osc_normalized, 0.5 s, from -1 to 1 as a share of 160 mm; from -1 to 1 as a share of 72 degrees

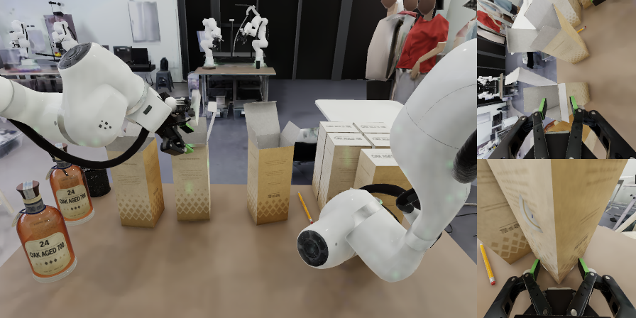R 531 -335 31, 69 -59 -42, -65 -76 1, 81. L 577 152 276, 60 -41 -69, -78 -9 -62, 51. Camera -159 -14 580, 90 4 -43, 5 -100 0

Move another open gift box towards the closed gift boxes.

[0.049, -0.146, -0.024, 0.000, 0.000, 0.000, -1.00, 0.000, 0.000, 0.000, 0.000, 0.000, 0.000, -0.25]
